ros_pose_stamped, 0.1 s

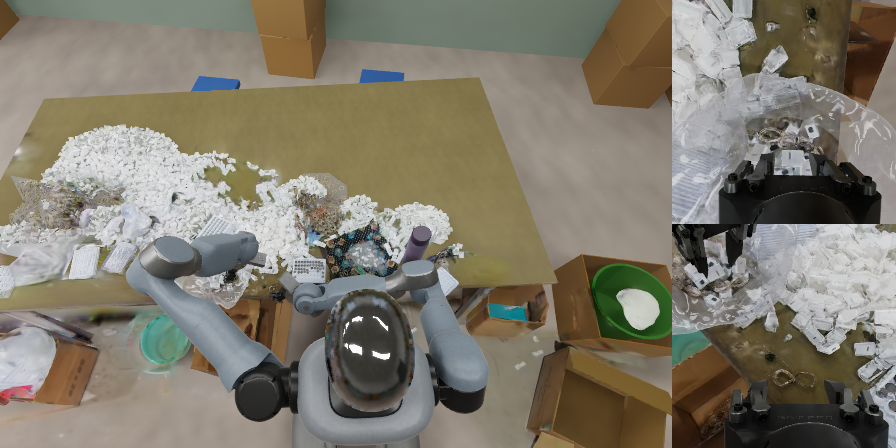R 408 277 23, 44 48 -76, 72 -69 -2, 62. L 440 465 61, 3 45 -89, -100 7 0, 38. Camera -86 41 1325, 50 0 -86, -4 -100 -2
right_pose: {position: {x: 0.4076, y: 0.2769, z: 0.0231}, orientation: {x: -0.865, y: -0.366, z: -0.314, w: 0.143}}
right_gripper: {position: 0.0617}
left_pose: {position: {x: 0.4405, y: 0.4647, z: 0.0608}, orientation: {x: -0.664, y: 0.711, z: 0.157, w: 0.171}}
left_gripper: {position: 0.0382}

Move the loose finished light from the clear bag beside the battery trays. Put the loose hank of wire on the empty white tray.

right_pose: {position: {x: 0.4088, y: 0.2782, z: 0.0190}, orientation: {x: -0.865, y: -0.366, z: -0.313, w: 0.142}}
right_gripper: {position: 0.0613}
left_pose: {position: {x: 0.4383, y: 0.4691, z: 0.0563}, orientation: {x: -0.662, y: 0.713, z: 0.157, w: 0.170}}
left_gripper: {position: 0.0378}
